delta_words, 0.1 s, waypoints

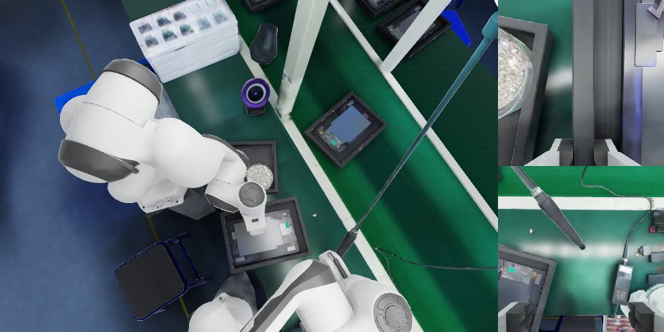R 243 764 -119, 2 100 0, 47 -1 -88, 78. L 8 987 116, 0 100 -1, 22 0 -98, 14. Camera 1072, 0 96 27, 100 0 0

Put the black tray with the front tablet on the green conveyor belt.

R right 0 L right 2 down 3 away 1 tipaway 0 close 14
